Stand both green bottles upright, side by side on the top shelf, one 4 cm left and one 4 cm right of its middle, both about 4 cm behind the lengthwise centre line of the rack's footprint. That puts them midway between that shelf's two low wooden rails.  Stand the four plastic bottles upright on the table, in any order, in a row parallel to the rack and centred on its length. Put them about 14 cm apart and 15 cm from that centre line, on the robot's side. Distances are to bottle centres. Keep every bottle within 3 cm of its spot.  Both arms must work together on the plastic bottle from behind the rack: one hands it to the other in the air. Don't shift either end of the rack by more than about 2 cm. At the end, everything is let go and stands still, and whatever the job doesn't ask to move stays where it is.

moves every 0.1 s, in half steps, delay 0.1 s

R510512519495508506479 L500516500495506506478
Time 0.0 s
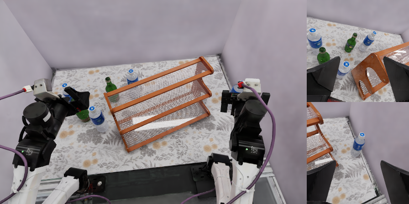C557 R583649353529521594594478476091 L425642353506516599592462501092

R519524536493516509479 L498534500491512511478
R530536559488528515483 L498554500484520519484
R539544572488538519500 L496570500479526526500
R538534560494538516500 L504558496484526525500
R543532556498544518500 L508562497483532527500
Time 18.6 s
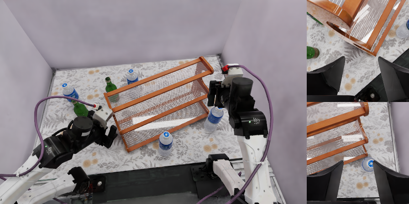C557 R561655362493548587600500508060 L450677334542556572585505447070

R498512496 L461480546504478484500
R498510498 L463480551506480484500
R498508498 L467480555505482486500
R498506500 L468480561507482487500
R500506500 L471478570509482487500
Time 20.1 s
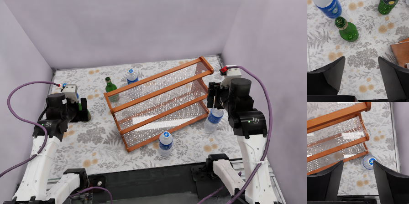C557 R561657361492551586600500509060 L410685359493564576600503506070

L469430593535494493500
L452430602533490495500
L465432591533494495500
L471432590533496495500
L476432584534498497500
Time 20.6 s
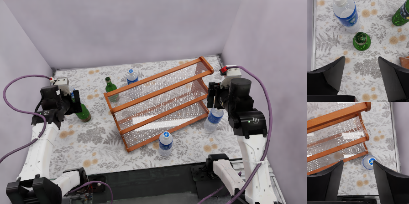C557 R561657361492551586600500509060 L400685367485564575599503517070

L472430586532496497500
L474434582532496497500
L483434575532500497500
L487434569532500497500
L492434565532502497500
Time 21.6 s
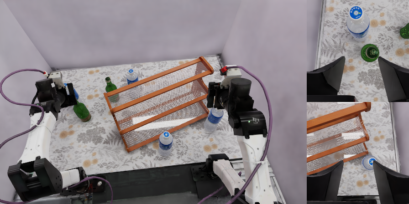C557 R561657361492551586600500509060 L391685376479563575597503524070

L492438558530500499500
L497438554530502499500
L499440550528502499500
L499440550528502499500
L501440550528502499500
L501440550528502499500
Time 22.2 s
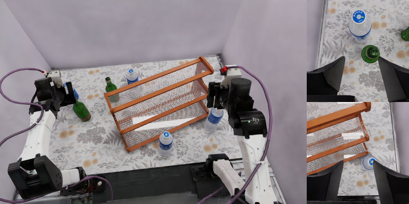C557 R561657361492550586600500509060 L390685377478562575597503525070

L502442546528504499500
L502452536524502498500
L504468524518502498500
L505482515512502497500
L505490509506502499500
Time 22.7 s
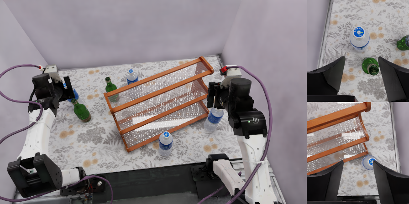C557 R561657361492550586600500509060 L389678382478554581597501526070

L504496502
hold
L502502496
L500502496
L500502496
L502502496
L500502496
L500502496
L500502496
hold
L500502496
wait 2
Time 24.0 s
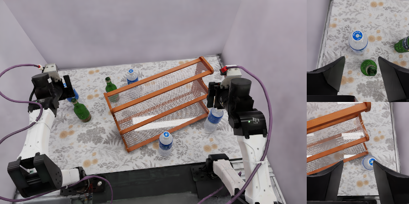C557 R561657361492550586600500509060 L390677383479552583597499525070

hold
hold
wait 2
L490510525
L477524550502498500500
L479524550
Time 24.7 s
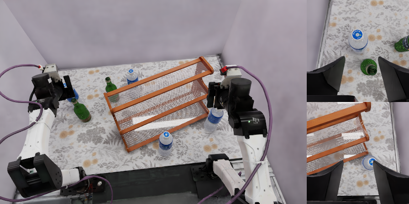C557 R561657361492550586600500509060 L390678384479553582597499525070

L472534566
L471530570
L471520572506498503500
L474518566508498503500
L481512550508498503500
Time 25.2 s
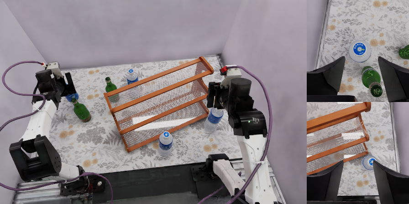C557 R561657361492550586600500509060 L386685393479556580597499526070

L484506541508498503500
L487500533508498503500
L487500529506498503500
L490502521
L492502519
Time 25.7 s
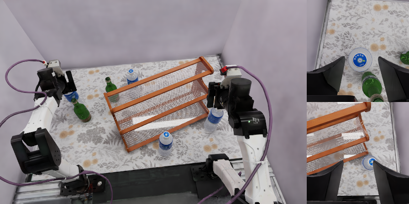C557 R561657361492550586600500509060 L385687398478554581597499526070

L492504515
L492504515
L492504515
L492504515
L495504514504500500460
L495500508502500500460
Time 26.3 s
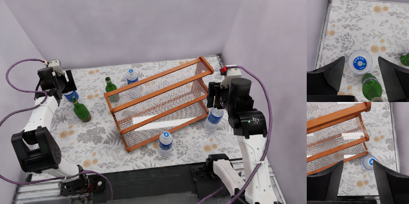C557 R561657361492550586600500509060 L384687399478554582597499526065

L496496504502500500460
L498498500502500500468
L500498500500500500471
L498498500500500500472
L498498500500500500472
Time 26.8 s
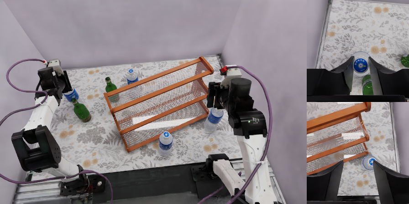C557 R561657361492550586600500509060 L384687400478553582597499526029

L498498500500500500472
L498476498
L496456496
L491432485
L486410477
L487412485510500503490
L494416495516502506490
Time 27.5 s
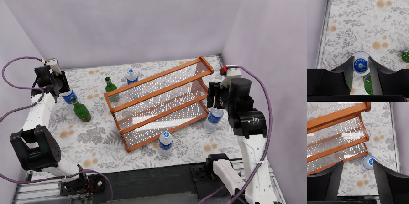C557 R561657361492550586600500509060 L383687397478559578596499528029

L504426504520504506490
L508430505520506506490
L507428509521504508490
L505424511523504508490
L503426510521504508490
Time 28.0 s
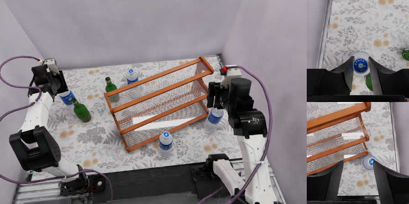C557 R561657361492550586600500509060 L381686395478562576596499528029

L503430510521504508490
L503444510518502506490
L503470510512502503490
L499498508
L497514506
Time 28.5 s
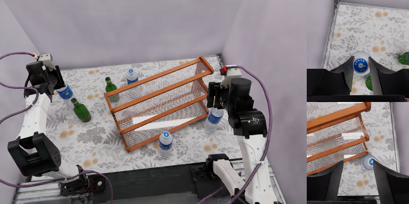C557 R561657361492550586600500509060 L381675396477552582596499527029

L498516504
L500518504
L500518504
L486512479496502500490
L472506453496504500490
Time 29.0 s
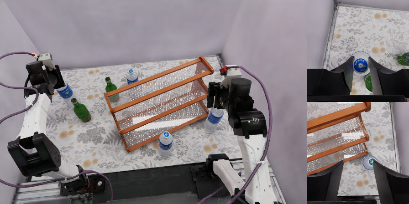C557 R561657361492550586600500509060 L382674397478552583596499527029

L469502427494508499490
L467494400494508499490
L479486387496510502490
L509486386496514500490
L535496391492518497490
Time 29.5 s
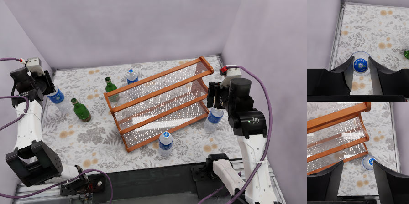C557 R561657361492550586600500509060 L374672387478550583597500526029

L550508394489520493490
L566520402487522491490
L576526405485522490490
L583530410485522490490
L565534434485516488490
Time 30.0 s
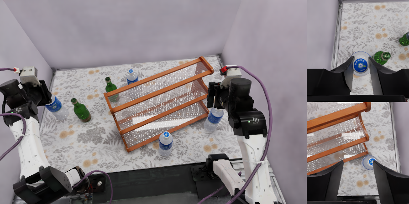C557 R561657361492550586600500509060 L380664369484547587599502517029

L568536440485518488490
L576538445485520488490
L588540438483522490490
L577540447485518490490
L581536448485522488490
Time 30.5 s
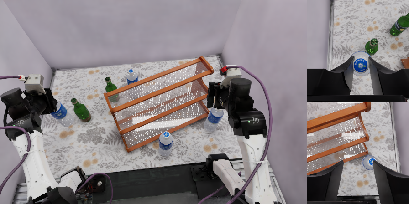C557 R561657361492550586600500509060 L391662359491547588600503508029

L579540451483522488490
L587544448481524490490
L575546457481520490490
L575546453481520490490
L571546453481520490490
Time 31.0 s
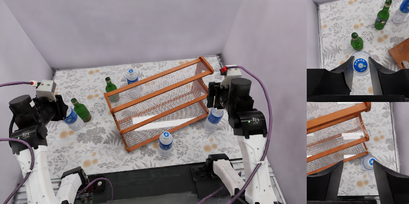C557 R561657361492550586600500509060 L404661352503546589600503495029

L581548452479524492490
L564548460479518490490
L564548458479518492490
L561548456479518492490
L569548454478522494490
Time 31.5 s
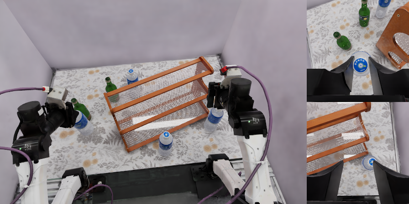C557 R561657361492550586600500509060 L419660345518545587597504477029

L579546449478530494490
L577546449476530496490
L560548458476522498490
L560548458476524500490
L561546456478524502490
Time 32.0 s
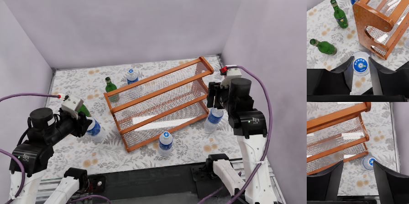C557 R561657361492550586600500509060 L435660336541545579588503453029

L548544464480518502490
L552544463482520504490
L554544461482520504490
L547544468483516506490
L558542465483520506490
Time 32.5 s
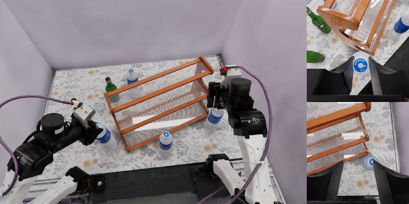C557 R561657361492550586600500509060 L448661327558546567575502434029

L559540470485518507490
L554538479487514509490
L568544481489516507490
L574548487489516507490
L577548489493516507490
